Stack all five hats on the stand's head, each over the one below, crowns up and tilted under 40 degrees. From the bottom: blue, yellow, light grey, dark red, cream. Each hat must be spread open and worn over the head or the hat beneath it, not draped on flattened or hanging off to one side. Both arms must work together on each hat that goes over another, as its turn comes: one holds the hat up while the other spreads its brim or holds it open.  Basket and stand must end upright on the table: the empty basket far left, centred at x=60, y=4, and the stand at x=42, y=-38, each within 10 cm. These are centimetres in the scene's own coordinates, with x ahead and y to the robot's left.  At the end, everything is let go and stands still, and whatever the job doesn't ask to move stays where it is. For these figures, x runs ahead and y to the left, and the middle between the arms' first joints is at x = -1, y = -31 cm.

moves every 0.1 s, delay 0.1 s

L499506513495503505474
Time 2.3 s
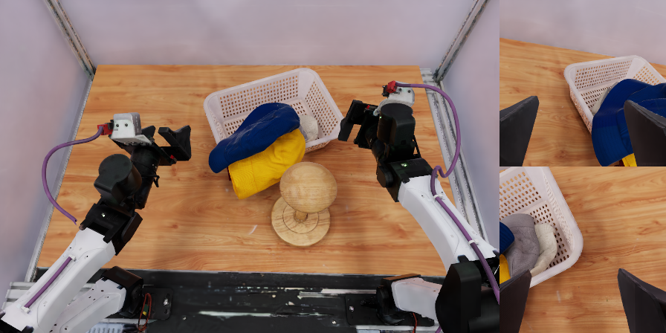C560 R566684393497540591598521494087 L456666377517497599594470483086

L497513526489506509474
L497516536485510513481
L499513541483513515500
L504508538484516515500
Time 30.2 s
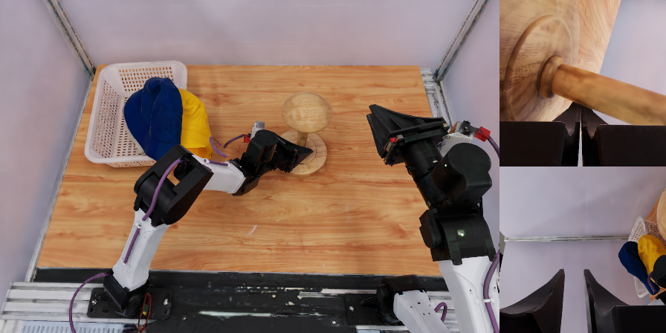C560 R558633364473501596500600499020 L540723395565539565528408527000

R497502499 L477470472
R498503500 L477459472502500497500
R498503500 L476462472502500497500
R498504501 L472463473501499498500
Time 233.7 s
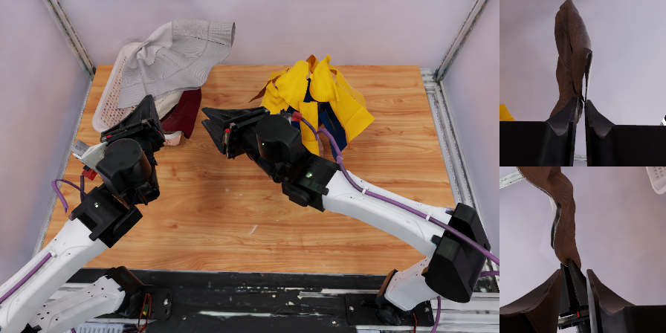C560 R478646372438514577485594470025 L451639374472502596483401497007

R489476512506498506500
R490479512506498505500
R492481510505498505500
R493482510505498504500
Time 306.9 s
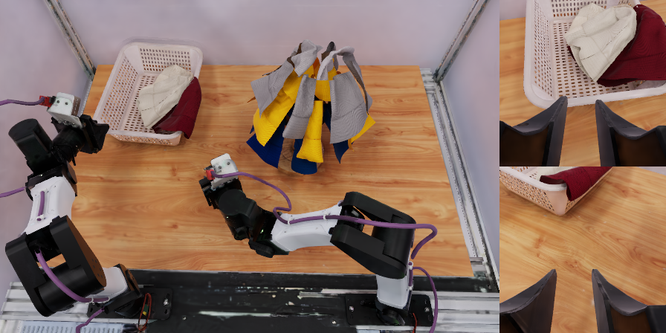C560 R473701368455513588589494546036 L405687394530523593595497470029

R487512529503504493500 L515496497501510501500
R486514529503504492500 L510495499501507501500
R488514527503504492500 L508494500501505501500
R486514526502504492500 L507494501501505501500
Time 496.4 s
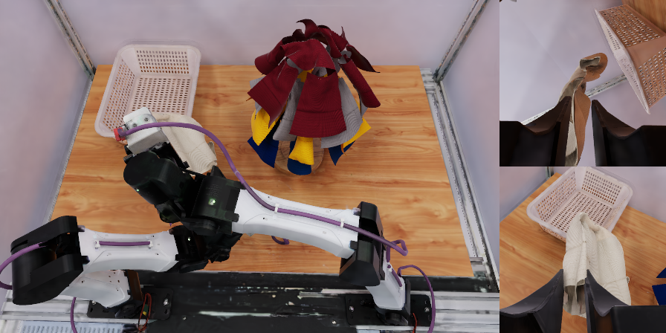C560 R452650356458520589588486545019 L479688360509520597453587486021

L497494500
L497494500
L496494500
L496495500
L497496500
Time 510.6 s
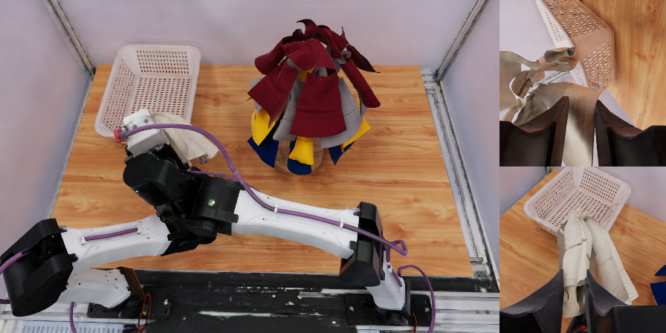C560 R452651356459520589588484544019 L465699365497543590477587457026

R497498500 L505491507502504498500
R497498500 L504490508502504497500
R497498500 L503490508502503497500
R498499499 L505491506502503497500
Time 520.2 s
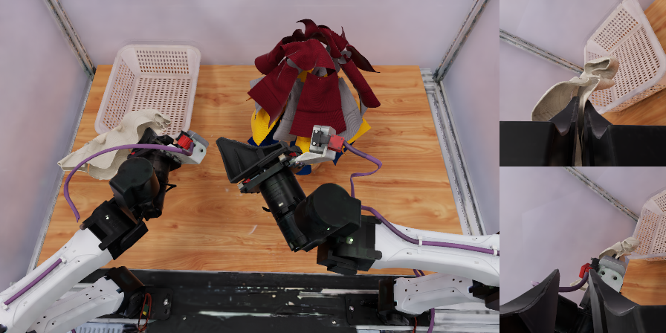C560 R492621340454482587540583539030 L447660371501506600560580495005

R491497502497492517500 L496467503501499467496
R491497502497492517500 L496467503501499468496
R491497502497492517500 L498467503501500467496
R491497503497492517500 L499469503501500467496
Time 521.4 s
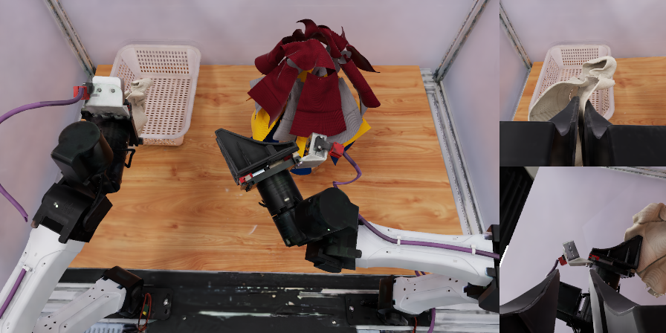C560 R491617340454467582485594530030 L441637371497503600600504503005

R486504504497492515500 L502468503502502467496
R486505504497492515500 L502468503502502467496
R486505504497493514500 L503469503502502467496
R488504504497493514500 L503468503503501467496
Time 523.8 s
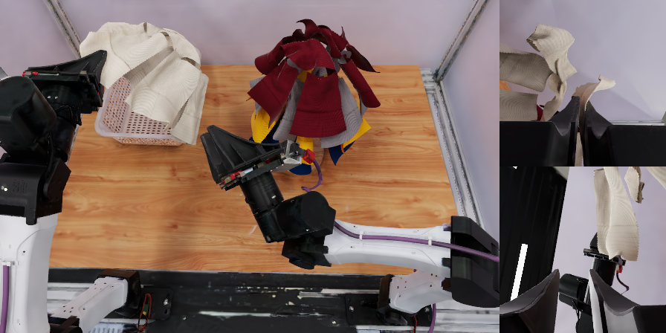C560 R486619342456458579452586519030 L439608373496504600508400504005

R502497500 L500480500504500488496
R502497500 L500482500504501492496
R502497500 L500484501504501495496
R502497500 L500485501504501496496
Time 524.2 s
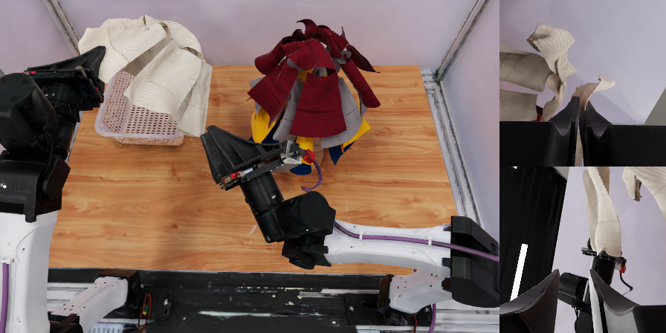C560 R486619342456458579453586519030 L439607374496505600500400505005

R502497500 L500485501504500497496
R502497500 L500486500504500497496
R502497500 L500489500503500498496
R502497500 L500492500
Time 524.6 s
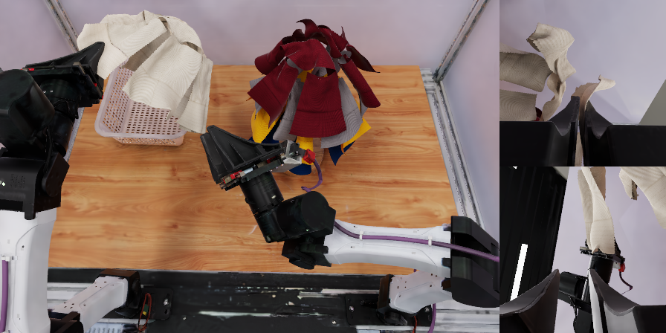C560 R486619342456458579453586519030 L439605374496504600498400504005

R502497500 L500495500
R502497500 L500498500
R502497500
R502497500
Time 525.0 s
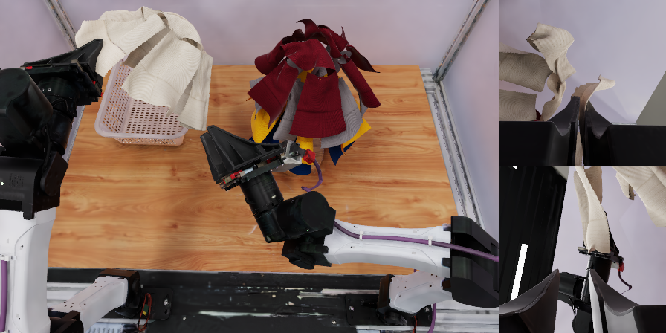C560 R486619342456458579452586519030 L439603374496502600497400502005

R502498500
R501499500
hold
hold
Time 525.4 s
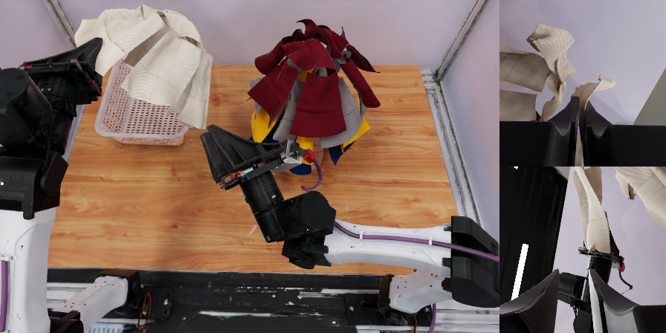C560 R486618342456458579452586519030 L439603374496502600497400502005

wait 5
R501502504506500495516 L500493501499502500496
R501506509512500490516 L500485501499504500496
R501509514517500485512 L501476501499505500496
R499515514521499481500 L503471498500506500496
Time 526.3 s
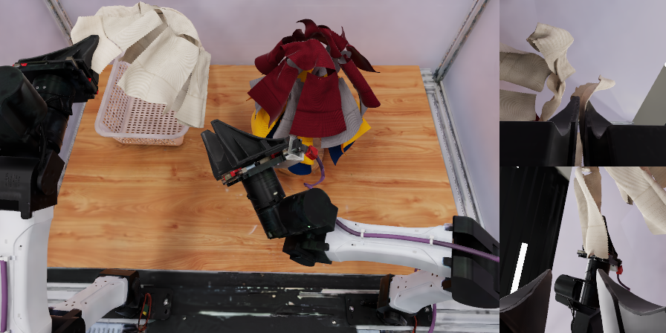C560 R488617345457456579454586523046 L438599373497500600497400500005

R494522511521498478500 L506476499498508501496
R491524507521496477500 L505484500496507501496
R490521502517496481500 L505492501495506501496
R490521501516496482500 L505499498495505500496
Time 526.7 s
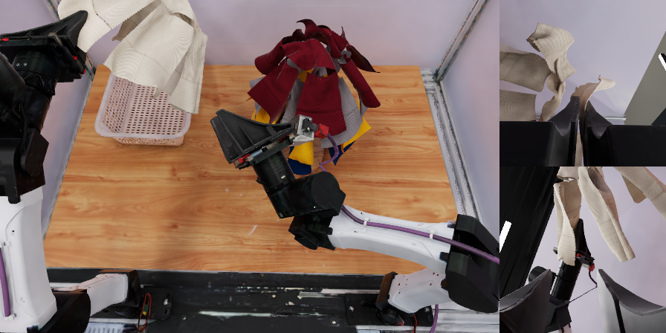C560 R489619351451450572468586539046 L438590374501498600497400498005

R491521501515496483500 L505505498495504500496
R492522504515497483500 L503507499496502500496
R493522503511498486500 L502506500496501500496
R492522502510498487500 L501504501
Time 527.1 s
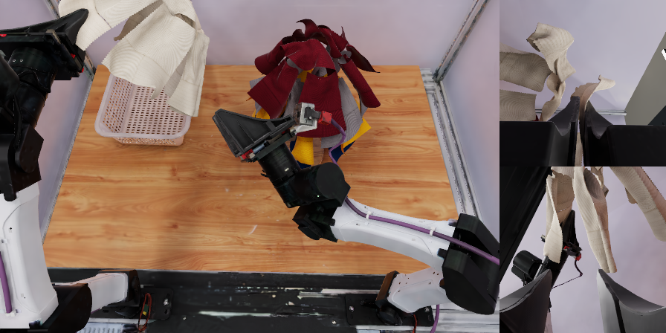C560 R489620352445446564477584550046 L439589374505500600497400500005

R491524502509498487500 L501504501
R492526506509499486500 L501503500
R493527509510499486500 L501502500
R491527507508499487500
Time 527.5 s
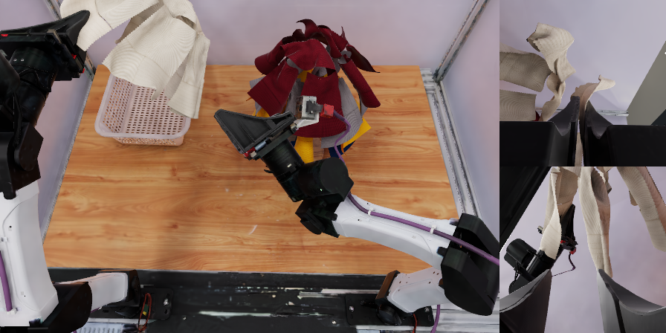C560 R489620353441445559482580557046 L439590374505502600497400502005

R491526505505499489500
R490526503502499491500
R490525503500499493500
R491525504500499493500
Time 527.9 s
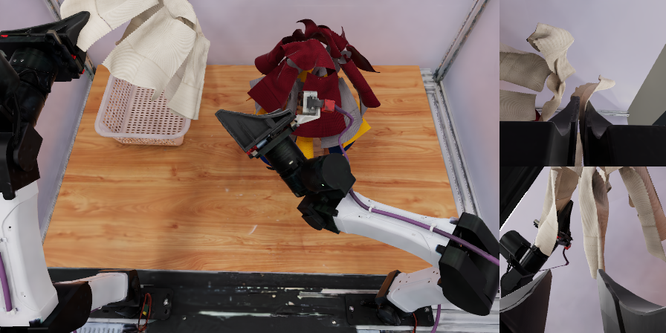C560 R489620353438444555486577562046 L439590374505503600497400503005

R492525504499499494500
R493522504499500494500
R496514504499500497500
R499504501
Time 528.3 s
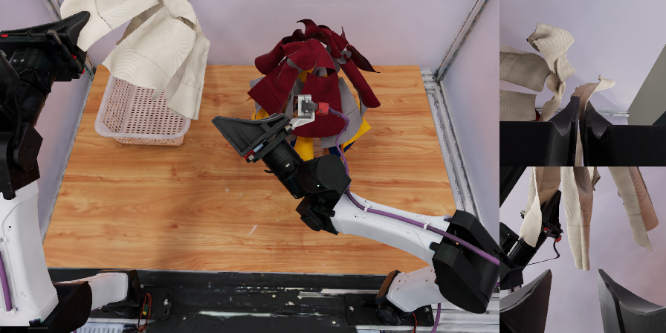C560 R487626354435448555489579561046 L439590374505503600497400503005

hold
R501498500
R501498500
hold
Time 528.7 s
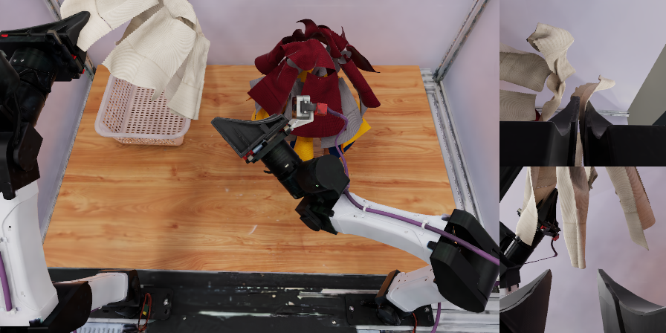C560 R487627354434448555489578561046 L439590374505503600497400503005

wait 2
R493494507
R486488513
R481482518
R480475519
R483475516
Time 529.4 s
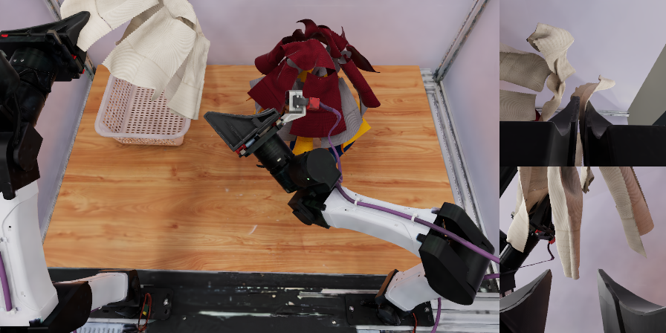C560 R483626358435448555490578561046 L439590374505503600497400503005

R484479514
R487486512501500497484
R489490512502500496484
R494494510504501494488
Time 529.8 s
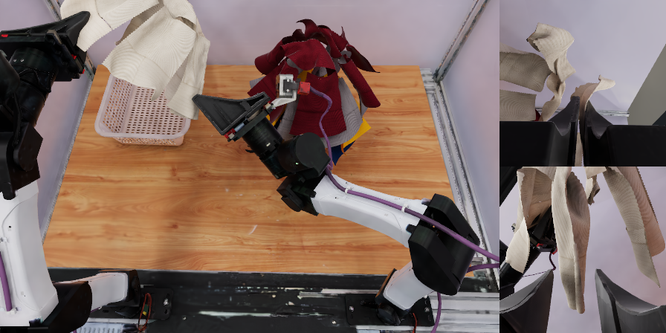C560 R479620362435447555489577562036 L439590374505503600497400503005

R498495509506502493500
R500497508507502492500
R501497508509502491500
R502496507510502491500
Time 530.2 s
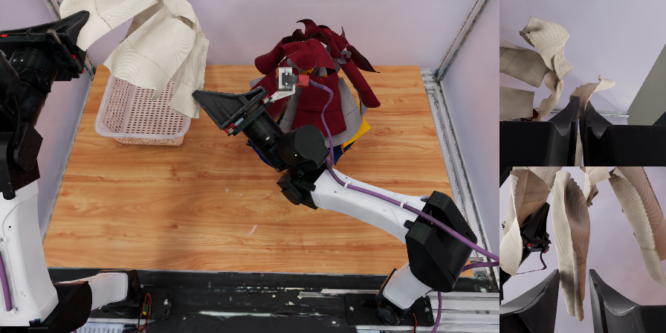C560 R479621365433448553496574567030 L439590374504503600497400503005

R502495506510503491500
R501495504508502493500
R501494504508502493500
R502494505508502492500
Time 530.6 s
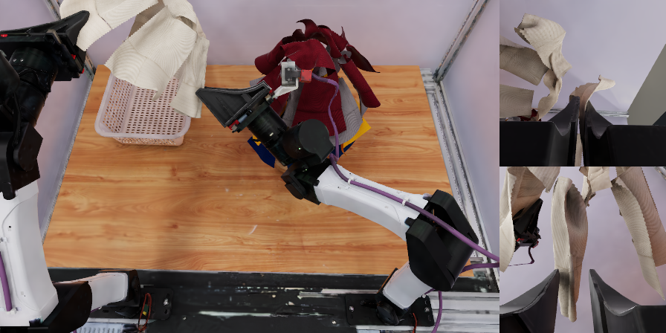C560 R480622367431449551503568573030 L439590374504503600497400503005

R502493505507502494500
R501493503505501496500
R500492501503501498500
R499491500
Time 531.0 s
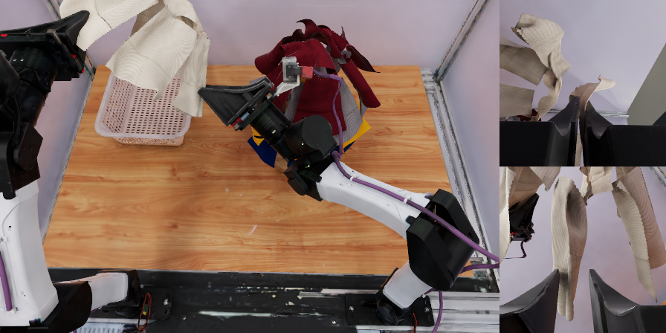C560 R481623368429449549507564576030 L439590374504503600497400503005

R499491501
R500491501
R500492501
R500496501
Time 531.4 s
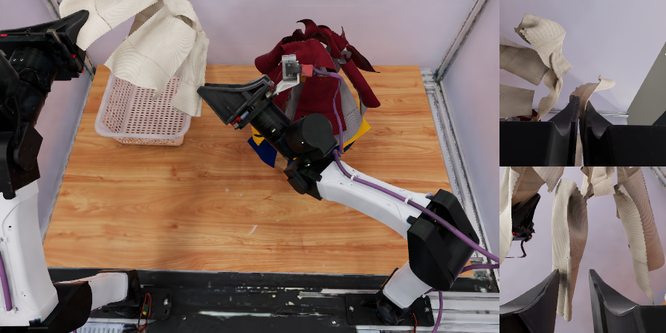C560 R480621368429449548507563577030 L439590374504502600497400502005

hold
hold
hold
hold
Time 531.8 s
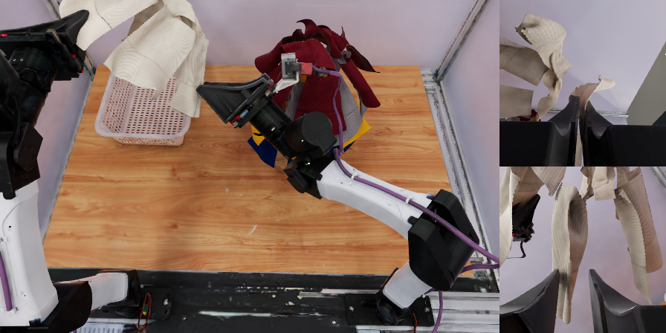C560 R480621368429450549508563577030 L439590374504502600497400502005

R501498499
R497496496496498504516
R493495492492497507516
R490494489489495510512
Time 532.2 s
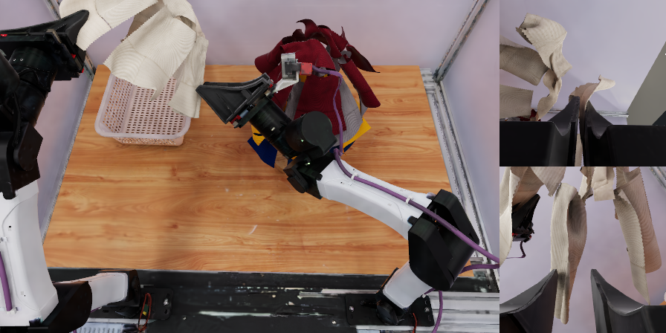C560 R480621368429450549508564577040 L439590374504502600497400502005

R490495490487495511500
R490496490487495511500
R491497493487496511500
R491498494488497510500
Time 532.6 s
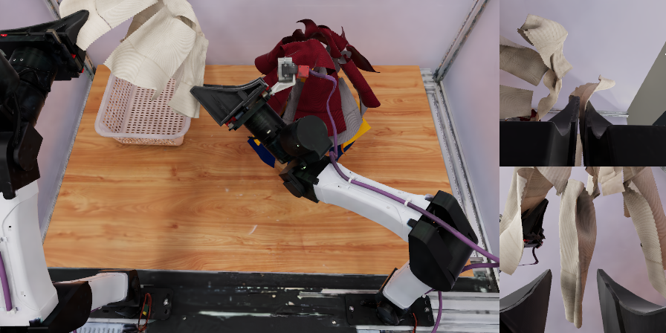C560 R478619366431449551499571570046 L439590374504502600497400502005

R491498494488496510500
R492498495490497509500
R494499497492497507460
R496500497494498506460
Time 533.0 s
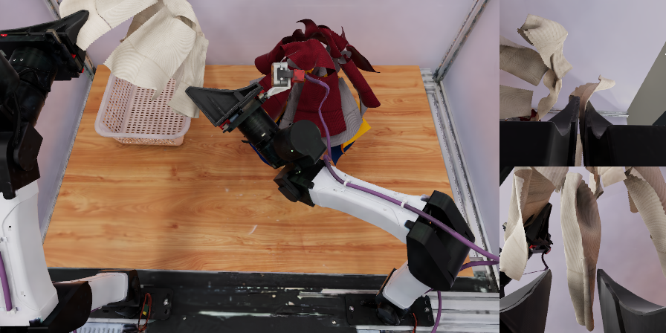C560 R476618364433449554494576565040 L439590374504502600497400502005

R497500498496498504466
R497500497497498504475
R498500497497499503475
R498500497497499503475
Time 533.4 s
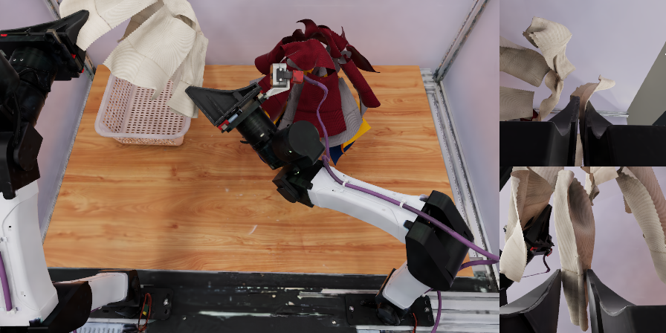C560 R476618364434449555493577563026 L439590374504502600497400502005

R498500498498499503490
hold
hold
hold
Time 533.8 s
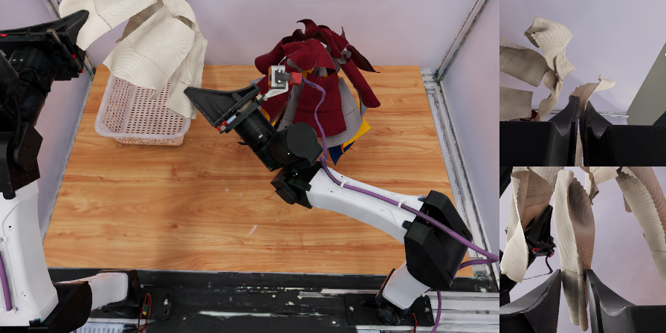C560 R475619364434449556491578561026 L439590374504502600497400502005

hold
hold
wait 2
R511490504504502494490 L506497503503502495496
R521481509507503488490 L512494507506504490496
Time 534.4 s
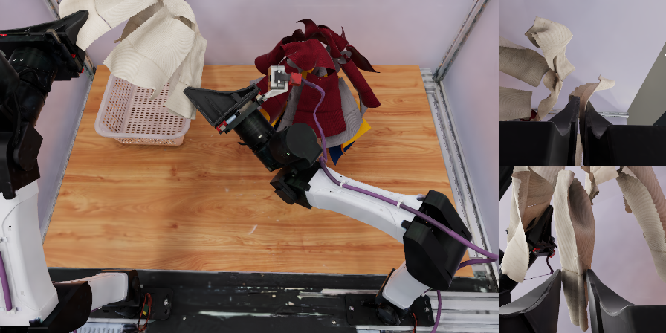C560 R475618364435449555490578561026 L439590374504502600497400502005

R522479509508503487490 L513493508506504489496
R530470509511504483490 L516492510508505485496
R532467508512505480490 L518489509509506483496
R526477508510505482490 L515492508507505485496
